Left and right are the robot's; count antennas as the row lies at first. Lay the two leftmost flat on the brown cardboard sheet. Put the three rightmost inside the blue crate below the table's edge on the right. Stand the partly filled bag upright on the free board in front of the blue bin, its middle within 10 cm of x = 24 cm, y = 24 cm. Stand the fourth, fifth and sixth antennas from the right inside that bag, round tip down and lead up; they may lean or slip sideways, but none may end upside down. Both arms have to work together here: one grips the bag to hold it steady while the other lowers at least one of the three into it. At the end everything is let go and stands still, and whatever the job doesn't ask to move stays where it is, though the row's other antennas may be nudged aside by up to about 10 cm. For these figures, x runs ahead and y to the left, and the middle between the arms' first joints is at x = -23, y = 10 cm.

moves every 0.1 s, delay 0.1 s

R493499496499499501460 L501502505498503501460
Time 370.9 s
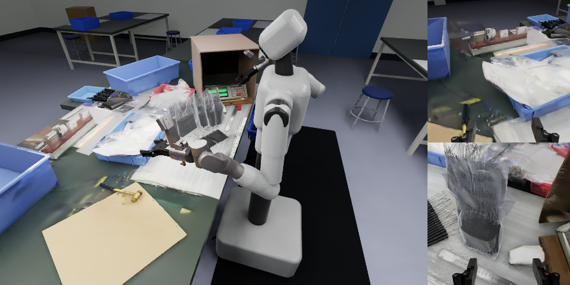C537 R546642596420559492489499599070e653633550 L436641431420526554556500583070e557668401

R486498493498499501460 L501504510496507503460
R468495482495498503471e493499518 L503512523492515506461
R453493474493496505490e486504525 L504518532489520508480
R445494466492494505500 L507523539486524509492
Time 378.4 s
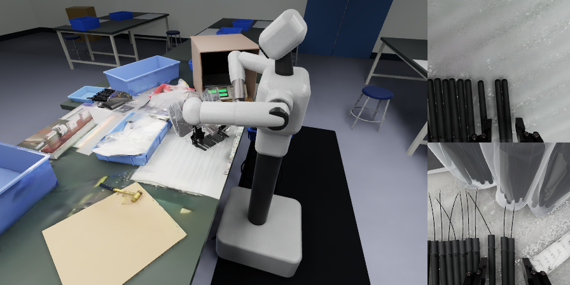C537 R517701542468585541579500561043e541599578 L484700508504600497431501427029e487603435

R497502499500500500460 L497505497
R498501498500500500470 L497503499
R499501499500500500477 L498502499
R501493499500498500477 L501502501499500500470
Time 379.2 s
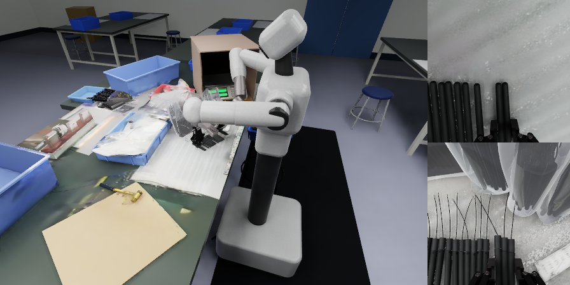C537 R514695541459584536570504571024e545595582 L483702507504600496431500427016e488603436

R471488506498473514490e548495535 L502488499500500499485
R485494509499474514490e567512542 L492480483500495499490
R498498509498476513490 L483476467500490500490
R517502511498478511490 L473481451499481500490
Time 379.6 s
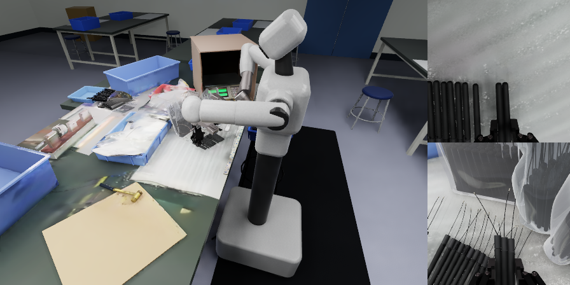C537 R503689541432572510532517593024e567594594 L483697503506600496435501424016e487600431

R527503516498479510490e624523516 L470487444498475498490
R541506523499483506490 L467492439497472498490
R544504529500485505490 L469494439498472499490e504484453
R549502532501486503490 L472496439498472499490e508485454
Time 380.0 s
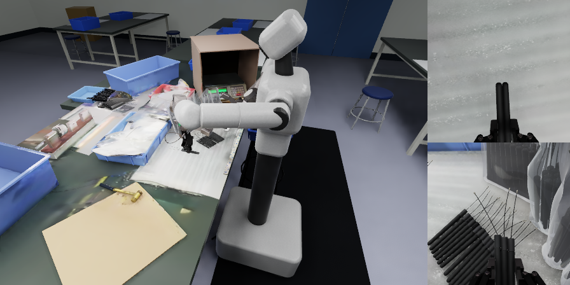C537 R513689544423561483494521598024e611600598 L471692481509600496466500406016e486594412

R552499537504487502490e577481459 L472496437498472499490
R555499541506488500490e547466467 L473498437498472499490
R563504539507486497490 L475499436498471499490
R564509540507487495490 L476500437499471500490
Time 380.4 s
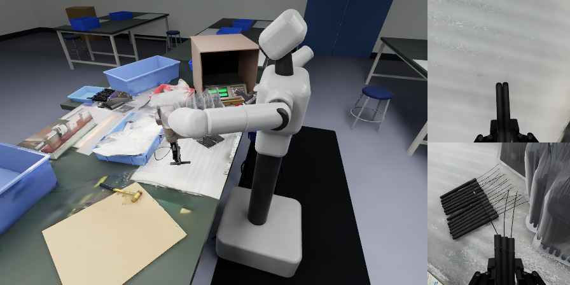C537 R534688556427560468471516594024e640593584 L460691456512599498506498400016e490591394

R562511540508488495490e506468489 L476500436499470500490
R560515538508489495490e493470500 L477500435499470500490e519497467
R564521535508488493490 L477500435498470501490e519497470
R563524535508488493490 L478500434498470502490
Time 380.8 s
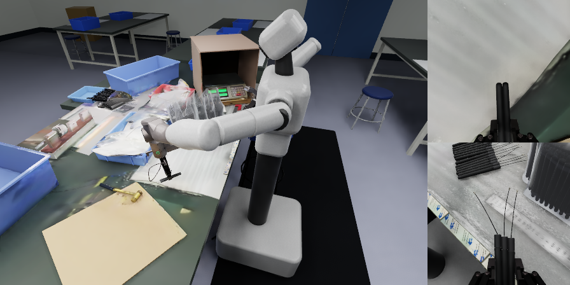C537 R558692570437567461454508589024e644583579 L451691431512599502546496411016e497591379

R559523536508489493490e486490510 L481500434499471502490
R558525535508489493490e480491515 L482501433499470502490
R559526533509488492490 L483502434499470502490
R555525532508490492490 L485504433499470503490
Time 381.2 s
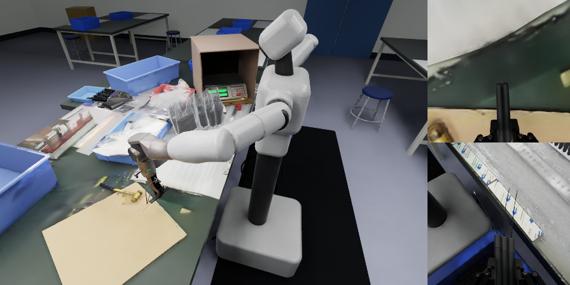C537 R581701584450577460440502580024e639580582 L443691406508600505578496438016e505592369

R549522530507492493490 L487506432499470503490
R534515521506494495490e485502512 L489510439499475502490
R522510514504496496490e485499510 L490515446499480502490
R512505503501497497490 L493517464499490501490
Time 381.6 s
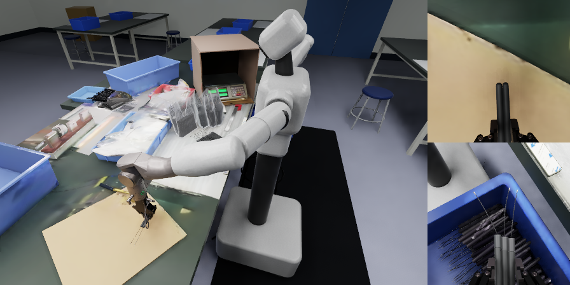C537 R597708595460584463432499573024e636581586 L437693381502600506596500471016e510594364

R505502501 L497517477499497500490
L499510492
L501504497
hold
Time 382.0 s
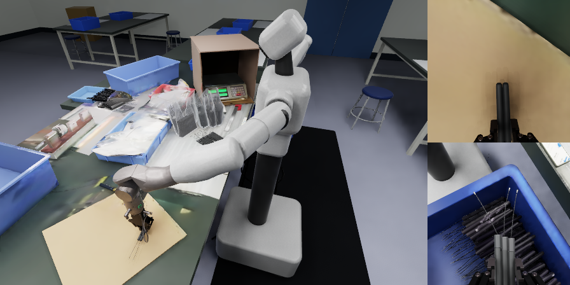C537 R599709595462585463431500572024e634581587 L435698373501600506597501477016e509596364

hold
R500505500 L500504500
R499511500 L499507501
R500522500 L500509500
R499531500499498500490 L501509500
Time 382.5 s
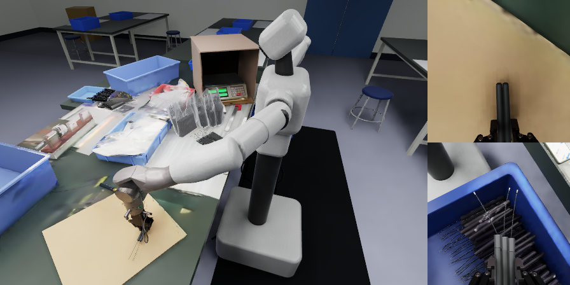C537 R599712596462585463431500572024e631584589 L435700374501600506597501477016e508597365

R500535499499497500490e471529520 L501506499499500499514
R500536500 L500502500499500499511
R505527498 L500500500500500499509
R505518498
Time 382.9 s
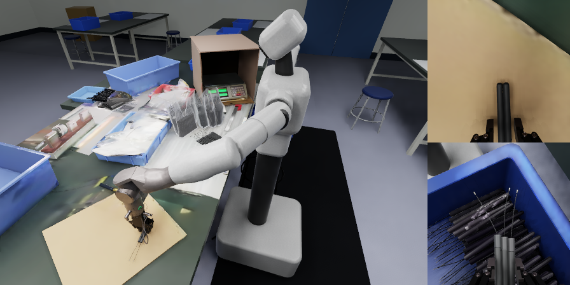C537 R598725596461584462429499570024e622594595 L435701374501600505597500477025e507597366

R503509499500499499514
R502504499500499499511
R502500501500500499509
R501500501
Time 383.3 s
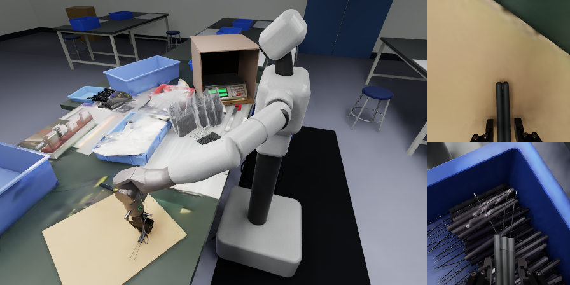C537 R598728595463584461428500570034e619597596 L435701373502600505597499477026e507597366

hold
hold
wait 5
R500492500 L500493500
R500484500 L500485500
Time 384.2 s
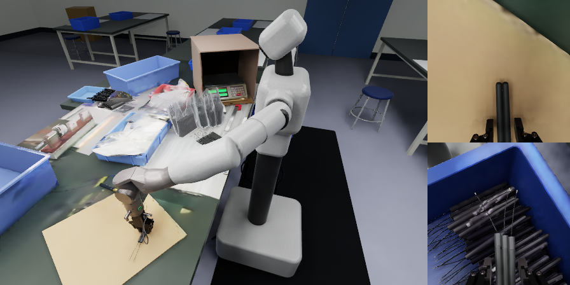C537 R599728596463585461428501570034e620596596 L435701373502600505597499477026e508597366

R496467499499499501537 L501475515506498500540
R492453498498499502537 L504470531512497499540
R472446496496498504525 L507472550520496498532
R455445490494497505507e510469488 L509476561524495496512
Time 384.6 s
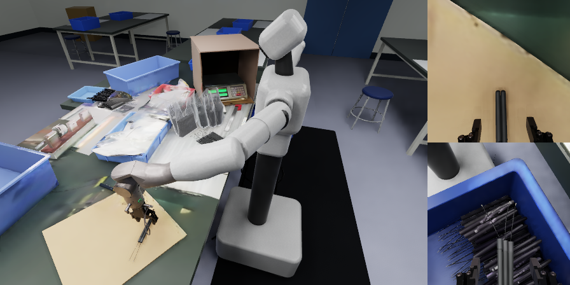C537 R597714594464583458427503568066e628587591 L437692382504598518598499480062e510595363

R448445487494496506500e503472491 L512478564525495495500
R458447485495495504500 L513479564525495495500
R458447486495496504500 L514479562525495495500
R456447486495497504500 L514480562525495494500
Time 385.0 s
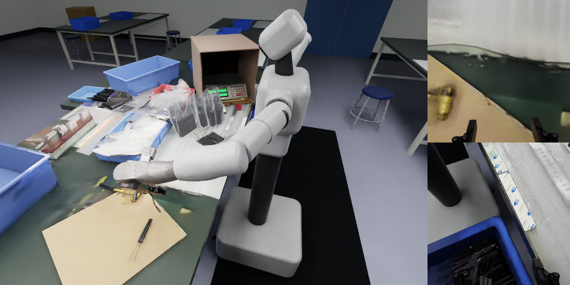C537 R578692589461577449424504565070e632576587 L442682409508585553599499487069e512596362

R455448485496497504500 L515479562525495494500
R455448485497496504500e500486494 L515479562525495494500
R454448484497497504500e498487495 L515480558523496494500e503513498
R456450482497497503500 L514482553521496494500e502514499
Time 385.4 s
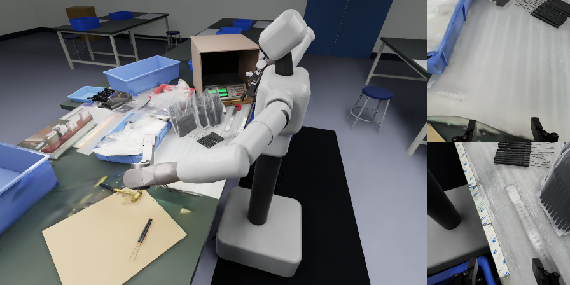C537 R560670583459571443421504562070e634571583 L447672435508559580600494494069e513599361

R456450481498497503500 L511487537515497496500
R454450482499498504500 L509494523508499498500
R450452483499499504500 L504497511504499499500
R448455482499498503500 L502499504
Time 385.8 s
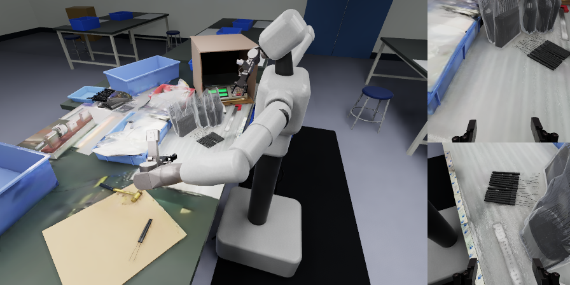C537 R542651577458568440420504561070e633571583 L450667448507543590599490497069e513602361

R442464483500497501500
R437472485
R433483486500497499500
R432490487499497498500
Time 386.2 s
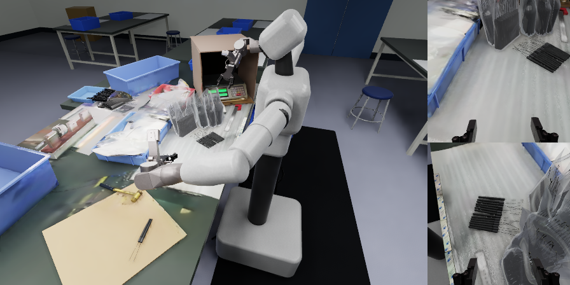C537 R518638572460570440419504559070e623583592 L450667449507542590599490497069e513602361

R429493485498498498500
R426492483497498498500
R422497486502497495500e411491503
R413503487505497493500e401475495
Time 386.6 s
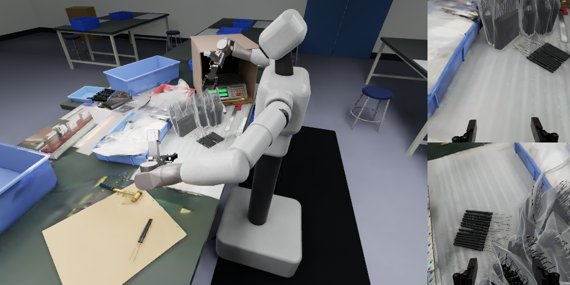C537 R496638568465570438419510557070e597607599 L450667449507542590599490497069e513602361

R415509487507497492500e402470487
R424513489508498493500e412469478
R452509494505499496500
R474509498503500497500
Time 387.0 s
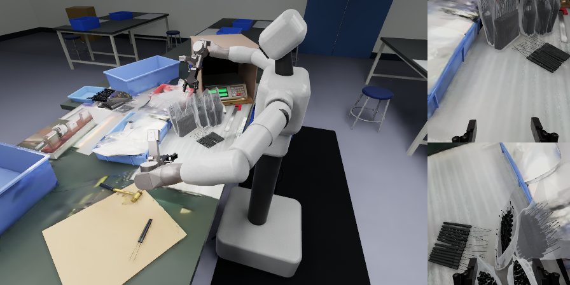C537 R468643563474576441418515555070e566600595 L450667449507542590599490497069e513602361

R489506499
R497503499
R500502501
hold
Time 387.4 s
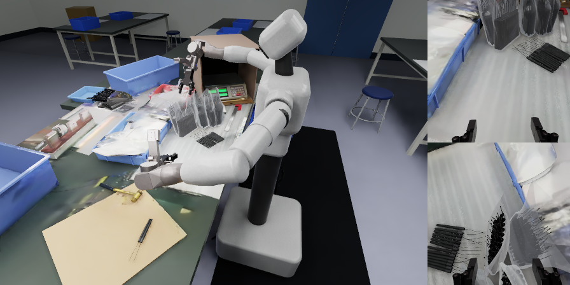C537 R463644563475578442418515556070e560598592 L450667449507542590599490497069e513602361

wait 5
R500503497500501500500
R500505494500503500500
R502513488499505499500
R502519484499507500500e511504506
R502525484500504500500e507505503
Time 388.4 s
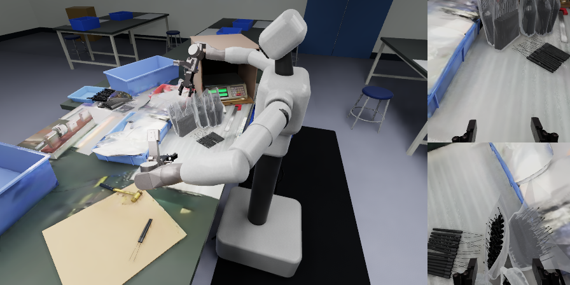C537 R463648560472578444422515561070e562600593 L450667449507542590599490497069e513602361

R503528487
R501521491
R501515493
R500506496499500499460
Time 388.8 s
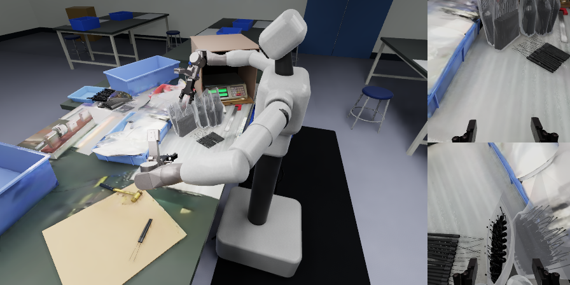C537 R463657556470578445423515563070e563602594 L450667449507542590599490497069e513602361

R500502497499499499460
R500500499500500500460
R500500499500500500460
R500500499500500500460
